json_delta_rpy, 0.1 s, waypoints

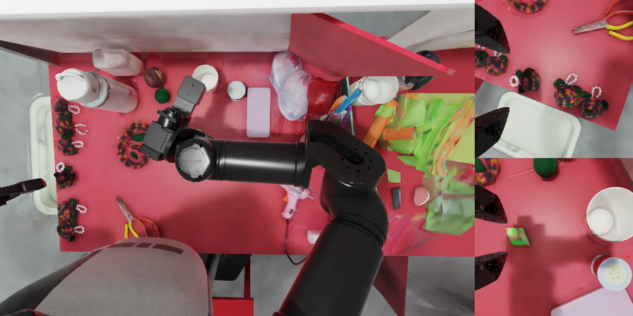R 288 -37 72, 0 -1 -100, -46 -89 0, 41. L 147 375 146, -3 -5 -100, -33 94 -4, 78. Camera 296 -203 848, -10 4 -99, -1 -100 -4

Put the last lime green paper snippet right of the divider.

{"right": {"position": {"x": 0.0, "y": 0.0, "z": -25.0}, "rotation": {"roll": 0.1, "pitch": 0.1, "yaw": 0.2}, "grip": 0.46}, "left": {"rotation": {"roll": -0.2, "pitch": -0.3, "yaw": 0.1}}}
